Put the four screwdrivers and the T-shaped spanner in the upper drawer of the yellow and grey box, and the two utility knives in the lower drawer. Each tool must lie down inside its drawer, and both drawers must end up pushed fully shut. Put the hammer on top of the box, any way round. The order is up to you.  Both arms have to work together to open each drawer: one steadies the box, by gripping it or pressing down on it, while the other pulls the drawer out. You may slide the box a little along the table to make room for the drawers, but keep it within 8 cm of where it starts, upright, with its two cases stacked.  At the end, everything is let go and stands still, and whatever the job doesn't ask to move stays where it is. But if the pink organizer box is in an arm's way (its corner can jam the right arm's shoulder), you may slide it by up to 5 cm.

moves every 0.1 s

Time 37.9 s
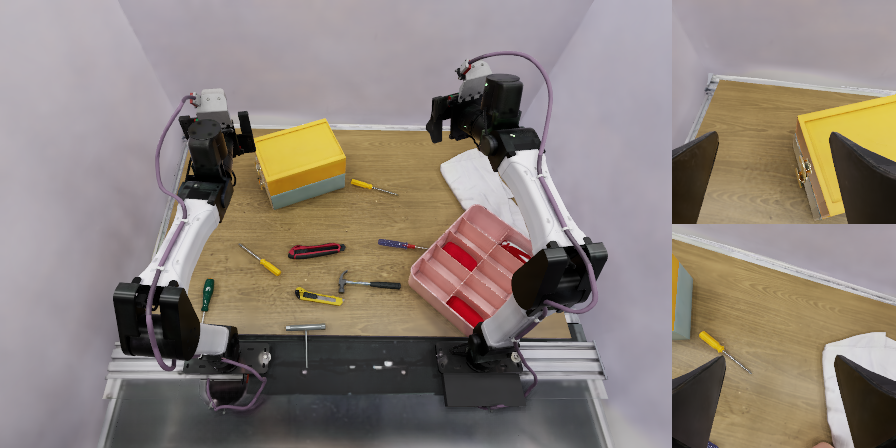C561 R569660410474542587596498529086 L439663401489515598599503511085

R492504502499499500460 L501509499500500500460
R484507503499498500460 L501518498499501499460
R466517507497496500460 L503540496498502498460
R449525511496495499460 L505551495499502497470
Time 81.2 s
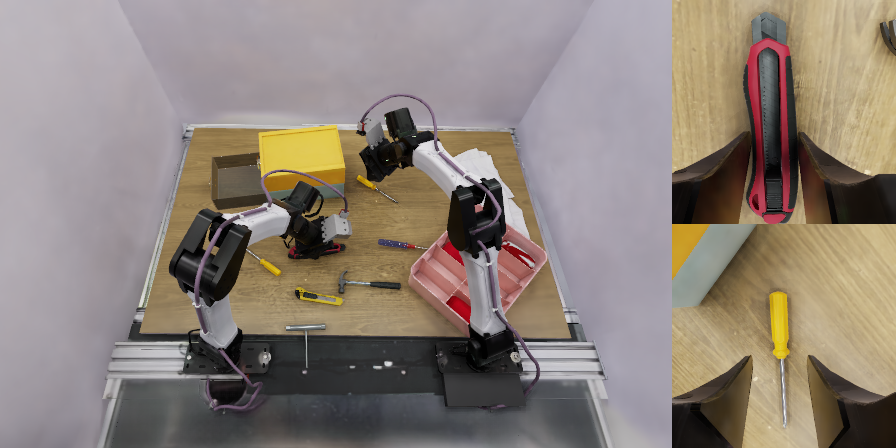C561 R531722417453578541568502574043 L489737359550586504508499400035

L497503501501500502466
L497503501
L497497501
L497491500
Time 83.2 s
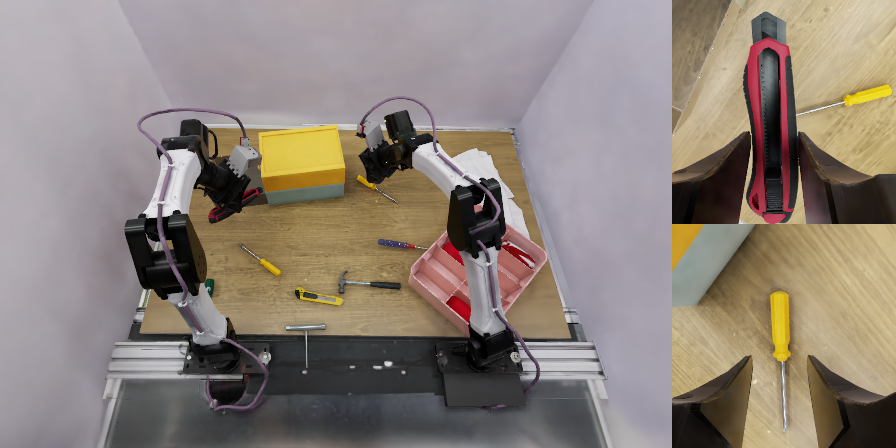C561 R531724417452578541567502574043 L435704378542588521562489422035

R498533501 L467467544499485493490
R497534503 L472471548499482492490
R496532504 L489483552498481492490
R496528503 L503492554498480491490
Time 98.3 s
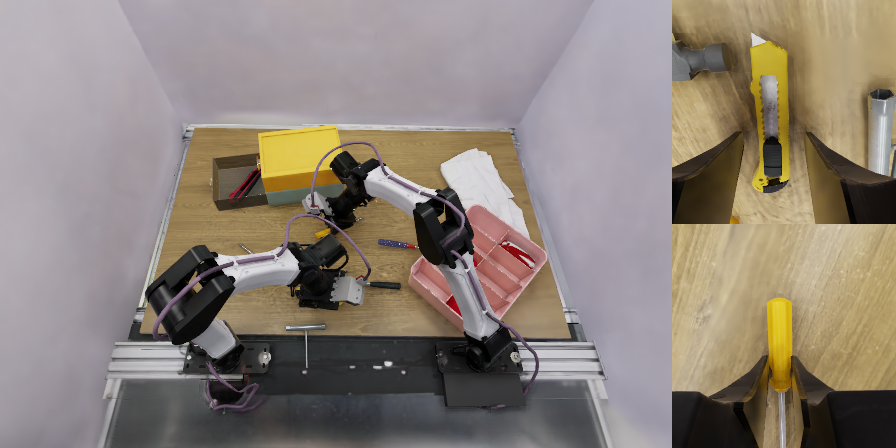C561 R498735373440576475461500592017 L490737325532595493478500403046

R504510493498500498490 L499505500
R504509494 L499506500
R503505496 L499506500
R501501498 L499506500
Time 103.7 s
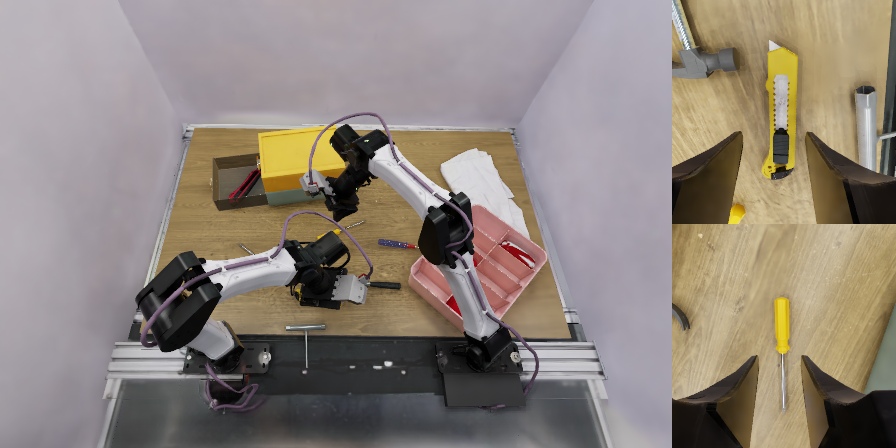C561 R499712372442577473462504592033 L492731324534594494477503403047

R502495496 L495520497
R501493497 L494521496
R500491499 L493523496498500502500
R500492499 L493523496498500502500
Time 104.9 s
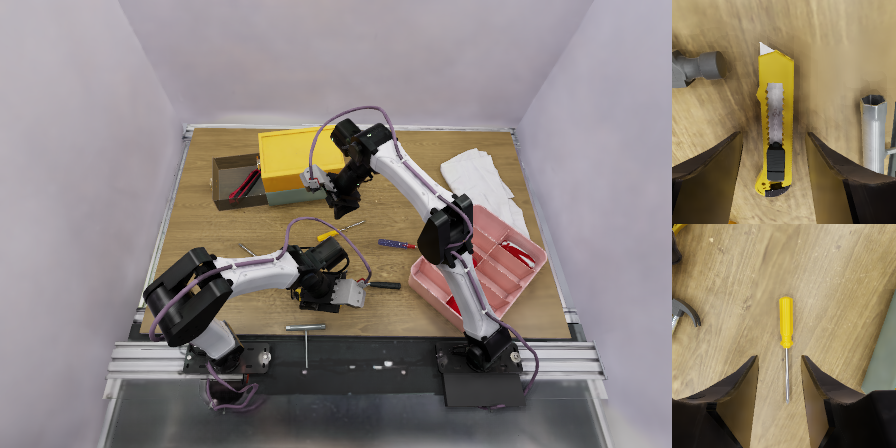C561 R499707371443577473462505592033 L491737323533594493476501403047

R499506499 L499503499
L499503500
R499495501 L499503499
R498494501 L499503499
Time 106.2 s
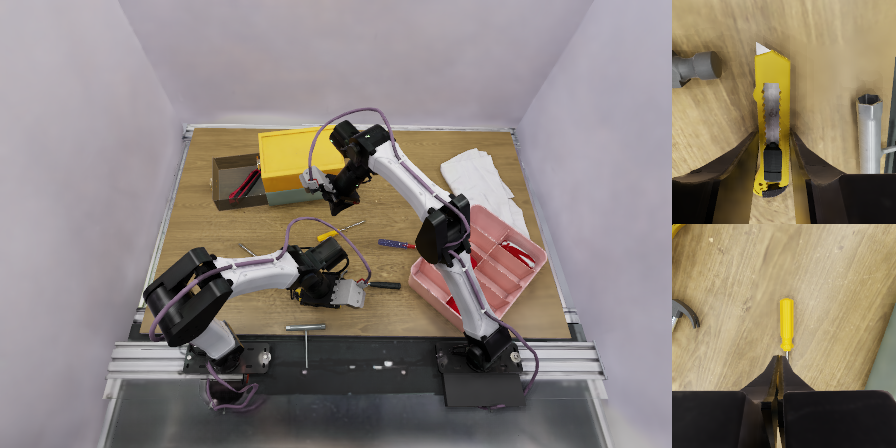C561 R499708371443577472461505592000 L490737323533594492477500403022

R501500498 L500503501501501500479
L500503501501500500479
R500495501 L500503501501501500479
R499492502 L500497501
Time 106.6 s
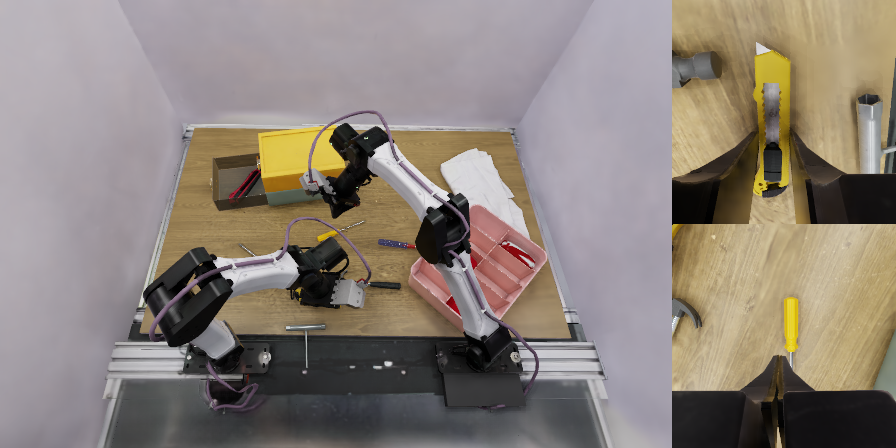C561 R499710371444577470461507592000 L490737323533594492477500403022

R500492501 L499491502
R500493500 L499472501
R500495500 L499453501
R500494503500503500500 L497430503
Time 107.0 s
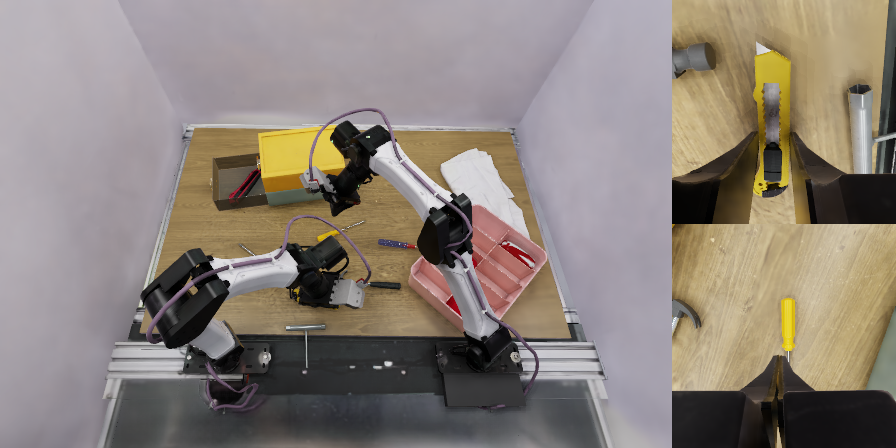C561 R499708371442577472462505592000 L490733322531595491476499403022

R500493505500506500500 L498414507
R501486511501511502500 L484420516501494499490
R500479516502516503500 L468433523500487502490
R500470520503521504500 L451453534498480504490
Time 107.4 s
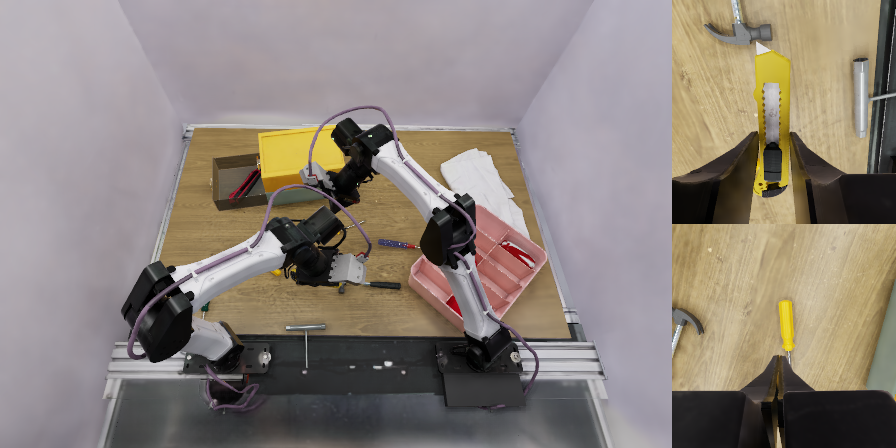C561 R498704372439576477470505595000 L488712330535594497484503401022

R501466526503525505500 L445464540498477504490
R503467530503528505500 L444468545500477503490
R504471533503529504500 L447468548501477501490
R505476535503530503500 L450468550502478501490
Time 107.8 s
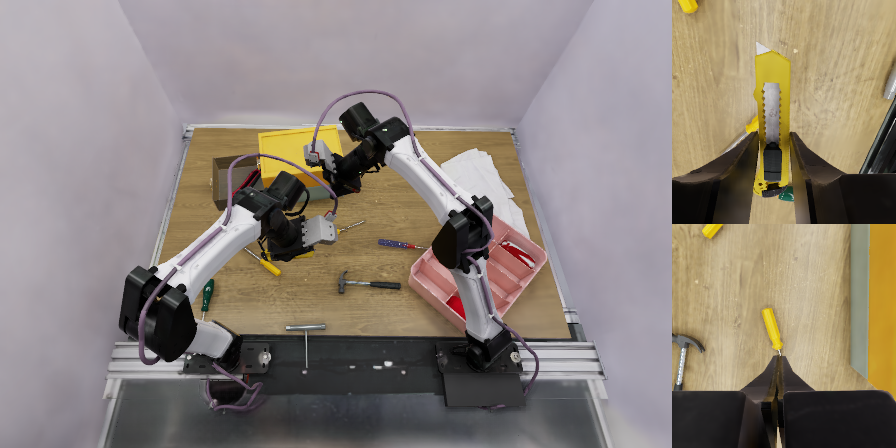C561 R498693377431572493492502600000 L471705344533594506511503401022

R504478536503531503500 L451471551502478501490
R504482537503532503500 L451473550501478501490
R505484538503532504500 L451472550502477501490
R505486540504532504500 L451473552502475501490
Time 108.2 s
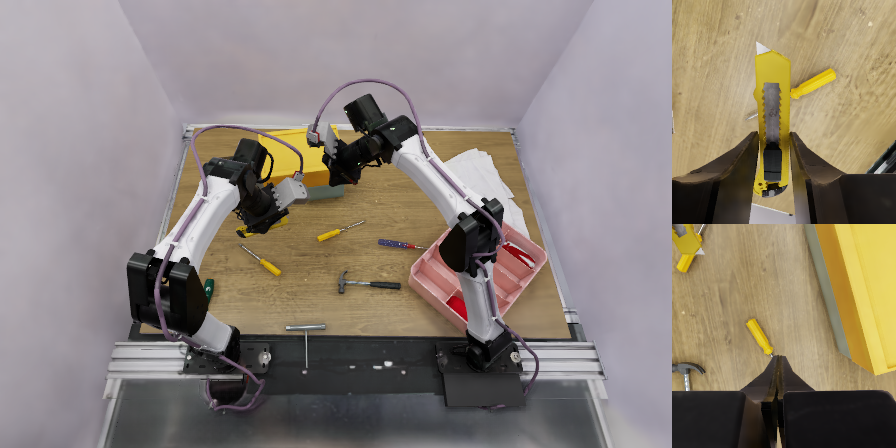C561 R498687384429570511517502598000 L456699360529594515536504407022

R506488542505533505500 L453475553502473501490
R506490546506533505500 L455481555502470501490
R506492548506534505500 L457486556501467501490
R506495552507534505500 L460492559501469501490
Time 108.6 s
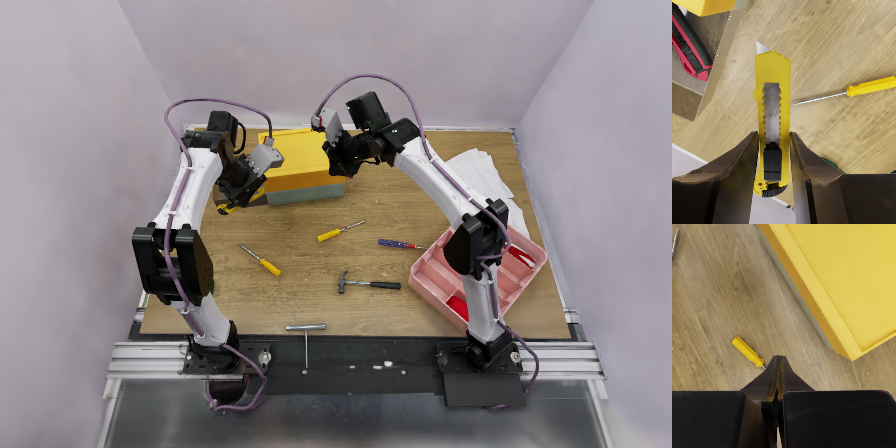C561 R499685392432567530542503590000 L442697378523594524560506420022

R506500552507534505500 L462495562502471501490
R507508552507533505500 L466501563502472501490
R507514552506533505500 L469505562503472500490
R506517551506532505500 L473509562503471500490
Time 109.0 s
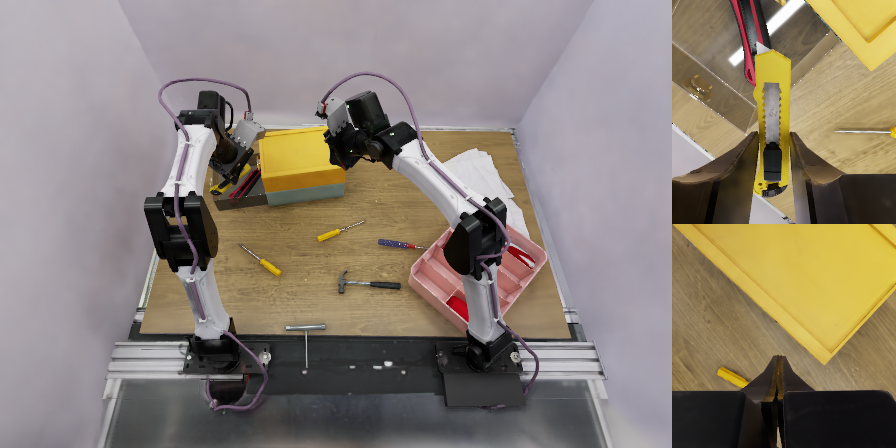C561 R500685401440563549565503576000 L433703398515595529577507437022

R505519550506530504500 L476511561503471500490
R503524545505526503500 L481507550503475501490
R503531540503522501500 L484503535502479501490
R503530531502516500500 L489495513501485500490
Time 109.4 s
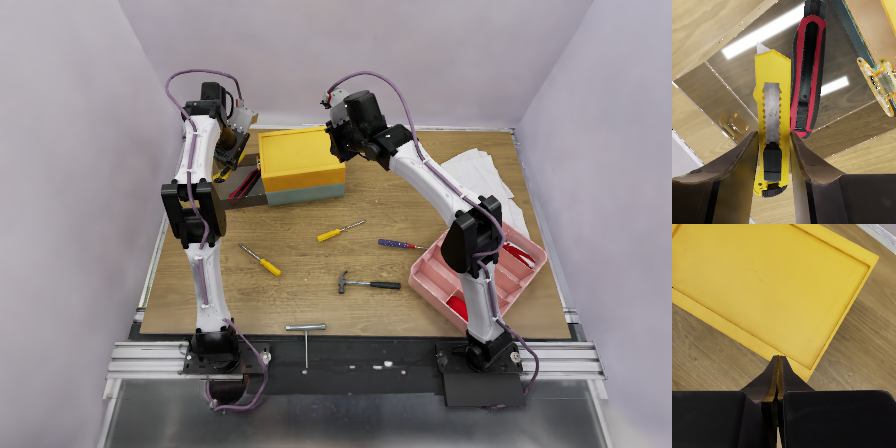C561 R501685410448558562578504562000 L429711414508594533588508454022

R503525525502512499500 L491486503501489500490
R502520520502508498500 L492482497501492500490
R501519518502507498500 L493481498502494501490
R501520517502506497500 L493484499502495501490
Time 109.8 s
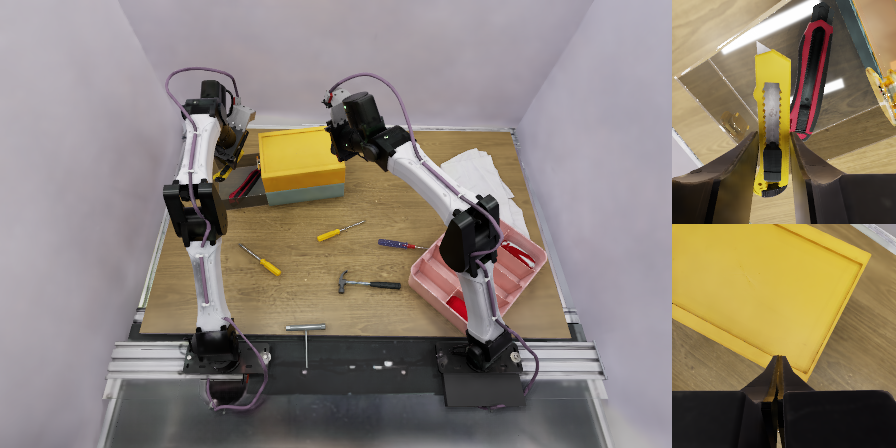C561 R501686411450557565581505559000 L429710415507594533590508458022

R501520517502506497500 L493486498502496501490
R501519515501505497500 L494486499502497500490
R501513510501503498500 L496488500502498500490
R500502505 L498489501
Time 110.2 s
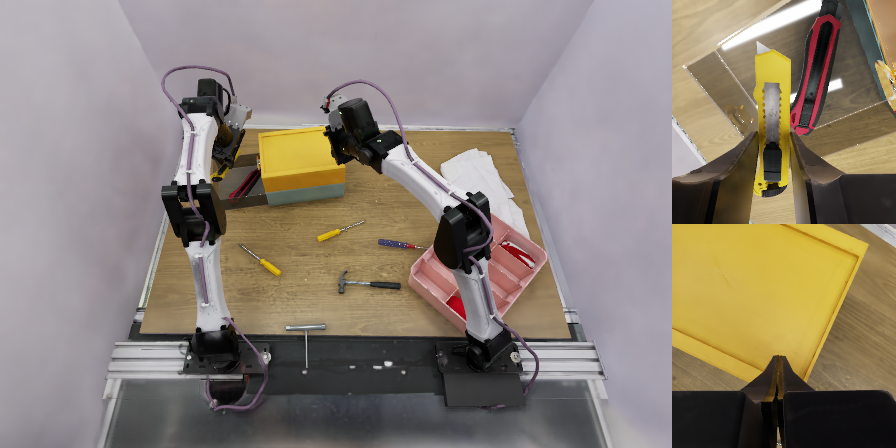C561 R502694415455560566584502555000 L427708414505594533592509461022

R500490503503500501500 L500493501
R499488501503500502500 L502497499
R500490499 L502499499
R500491498 L502499500
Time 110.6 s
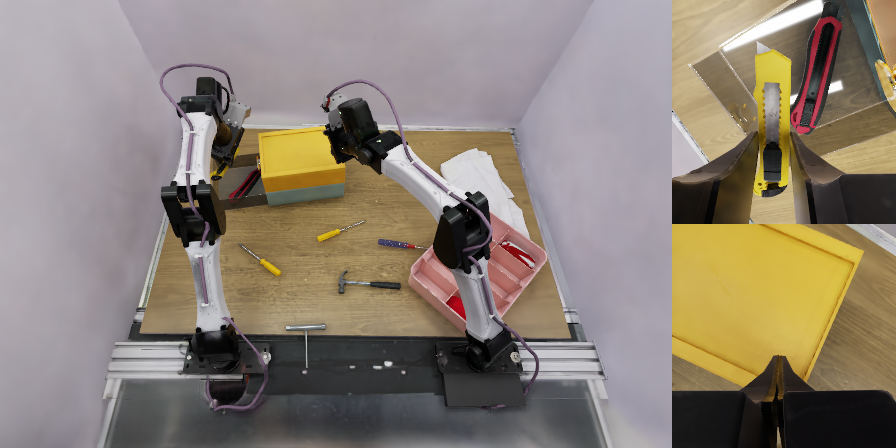C561 R501693416455558568584501554000 L427707414505594534592509461022

R500492498
R501493497 L501499500
R501493497 L501499500
R501494497
R500494497
R501494497
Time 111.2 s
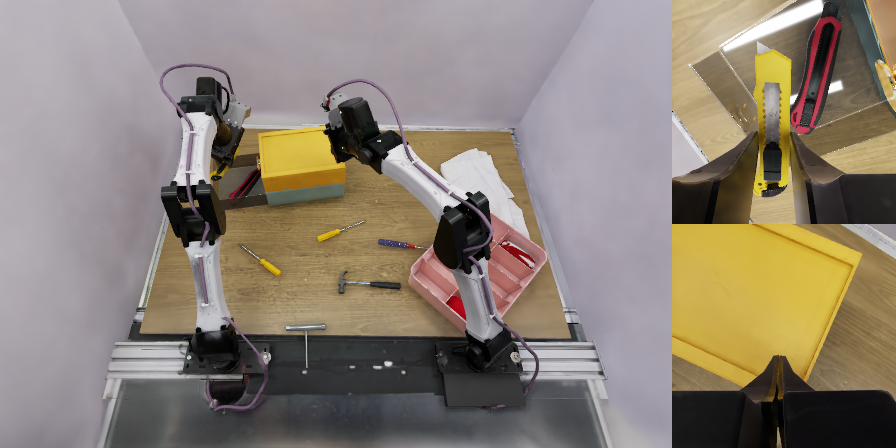C561 R501692416455557568584502554000 L427707414505594534592509461022

R501496498
R500500498
R500504499
R500506499
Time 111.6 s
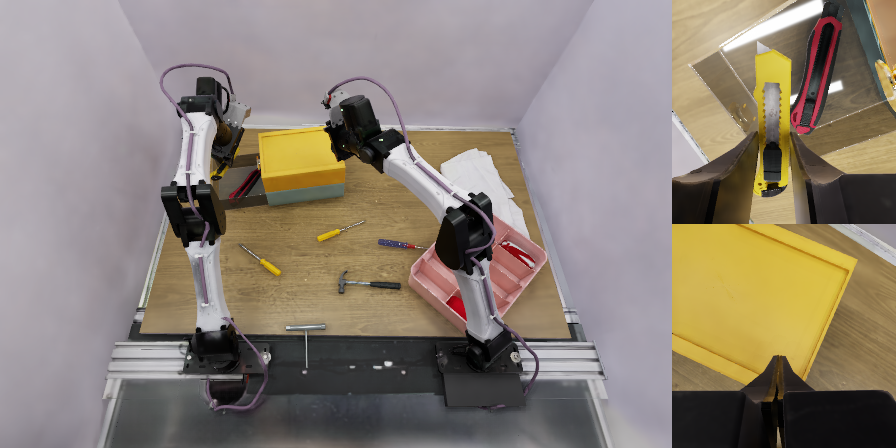C561 R502690416454556569584502554000 L427707414505594534592509461022

R500506499
R500506499
R500506499
R500505499
R500505500
R500504500
R500504500 L501498500
R500503500 L507505497499500495490
R500503500 L514512495497500490490
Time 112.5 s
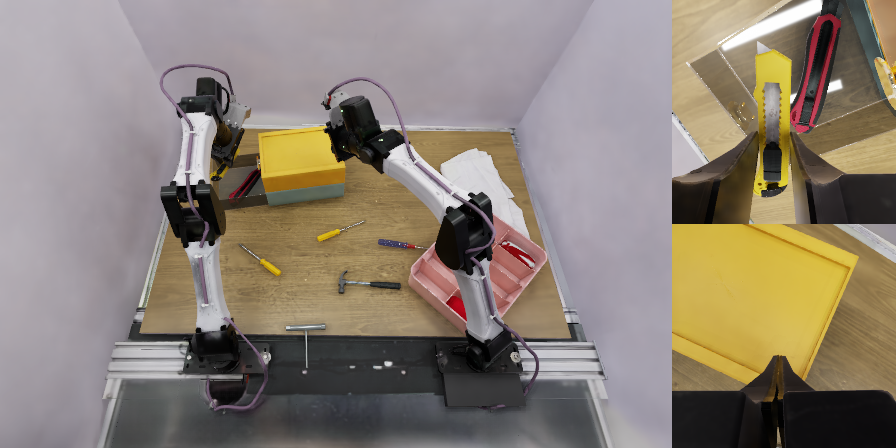C561 R502691415454557569584502554000 L427708413506594533592508461022

R500503500 L513524496497500490490
R500503500 L511533500498500492490
R500502501 L506527503500500495490
R500502501 L504525507502499496490
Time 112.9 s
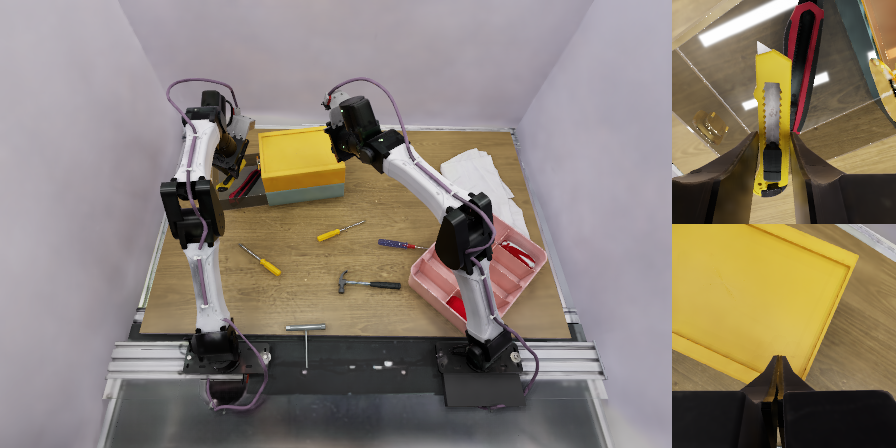C561 R502691415455557568584502554000 L430717411511595528592501460022

R500502500 L502520510504499497490
R500502501 L502521509503499497490
R499502500 L501515507502499497490
R500502501 L501512507502499498490
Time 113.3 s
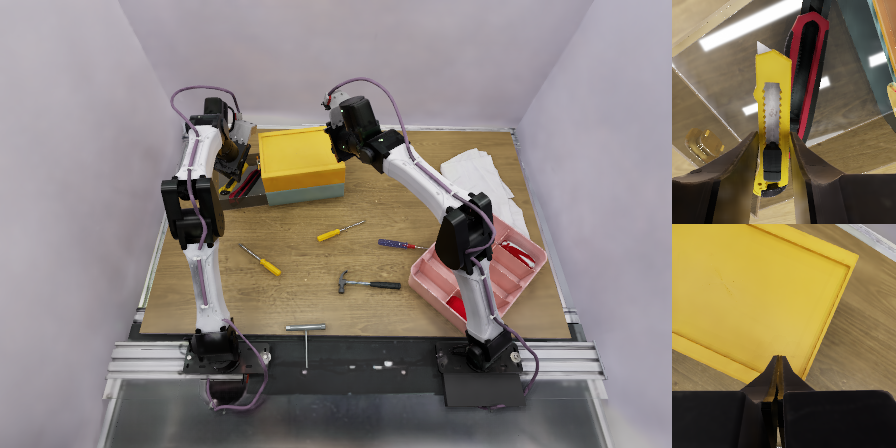C561 R502691415455557568584502554000 L430722412512595530592501460022

R500502501 L501513506502499498490
R500502501 L501516503
R499502500 L501516502
R499502500 L501512504
